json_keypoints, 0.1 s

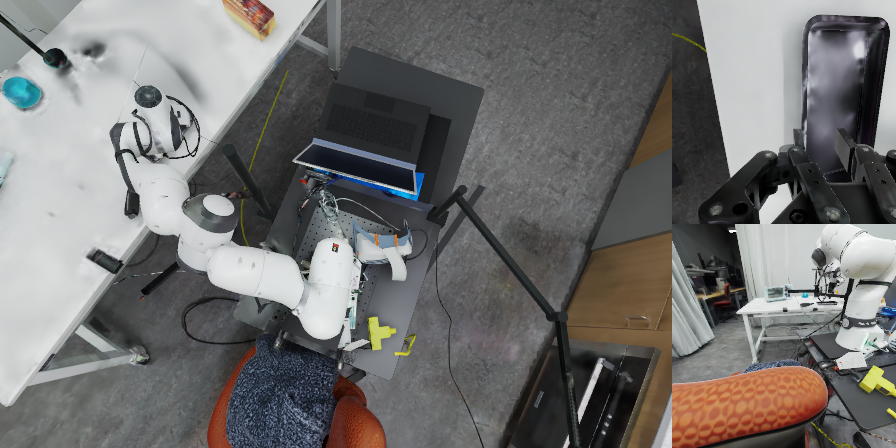R 737 -327 95, 31 -7 -95, 92 -25 32, 34. Camera -43 61 1273, 9 -23 -97, -94 -34 0
{"arm": {"points": [700.1, -319.2, 209.1, 712.3, -320.6, 86.6, 762.2, -334.2, 103.9]}}

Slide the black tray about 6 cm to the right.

{"arm": {"points": [704.3, -322.6, 172.0, 719.2, -326.3, 49.9, 769.1, -339.2, 68.7]}}
